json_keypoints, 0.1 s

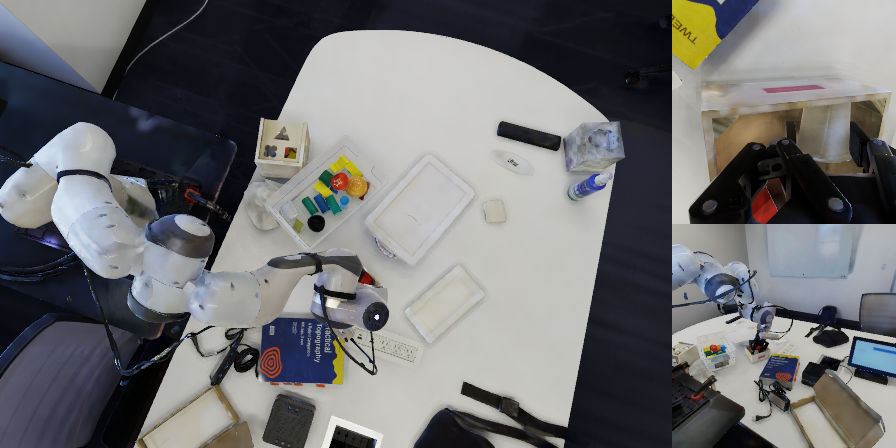R 604 7 40, -33 18 -93, -83 42 37, 46. Camera 630 -79 1423, -6 18 -98, 95 33 0
{"arm": {"points": [643.9, -14.8, 151.6, 631.9, -7.1, 27.9, 577.0, 20.4, 52.6]}}

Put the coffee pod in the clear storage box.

{"arm": {"points": [627.9, -7.8, 231.1, 601.5, 6.2, 114.1, 579.0, 17.6, 123.6]}}
